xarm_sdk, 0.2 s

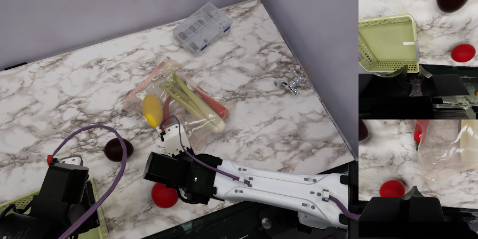R 216 -42 72, 43 3 -90, 11 -99 2, 0. L 185 225 150, 26 11 -96, -6 -99 -13, 36. Camera 143 -10 743, 31 -10 -95, -33 -94 -1
right.set_servo_cartesian([216.0, -42.0, 71.9, 178.6, -25.4, 7.1])
right.set_gripper_position(0)
left.set_servo_cartesian([184.8, 224.7, 150.3, -172.4, -14.6, -5.4])
left.set_gripper_position(346)

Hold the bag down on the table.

right.set_servo_cartesian([224.5, -49.5, 56.7, 179.5, -27.1, 6.2])
left.set_servo_cartesian([226.3, 221.2, 167.1, -175.9, -19.2, -14.6])
left.set_gripper_position(350)
